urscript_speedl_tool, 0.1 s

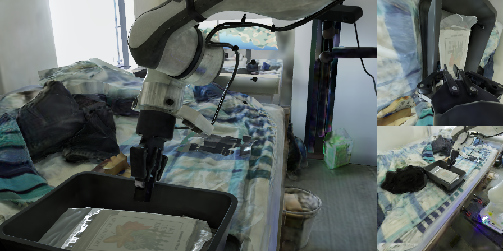R -89 380 604, -16 85 -51, -28 -53 -80, 24. Camera 521, 0 36 93, 100 0 0

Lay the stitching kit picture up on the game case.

speedl(in_tool([-0.001, 0.002, -0.059, 0.56, -0.03, 0.03]), a=5)
rq_move(186)
